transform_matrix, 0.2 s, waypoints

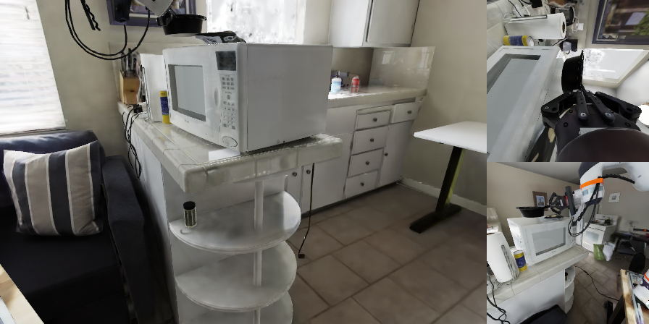R 716 185 408, 85 46 -25, 20 15 97, 2. Camera 58 -629 276, 73 58 -36, 62 -79 0
matrix: -0.483 0.199 0.853 0.716 0.875 0.149 0.460 0.185 -0.035 0.969 -0.246 0.408; gripper: 0.002

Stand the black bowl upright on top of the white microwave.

matrix: -0.394 0.223 0.892 0.751 0.919 0.087 0.384 0.194 0.008 0.971 -0.239 0.398; gripper: 0.000
